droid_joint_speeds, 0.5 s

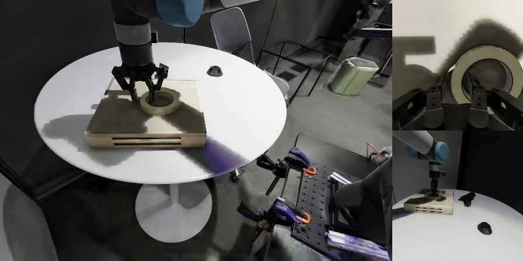R joints -183 -64 83 -109 -90 53, 661 97 79, 0 0 -100, -83 -56 0, 36. Camera 322 431 388, 32 -65 -69, -87 -49 7

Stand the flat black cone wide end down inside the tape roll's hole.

[-0.08, -0.06, -0.03, 0.10, 0.00, -0.08, 0.50]
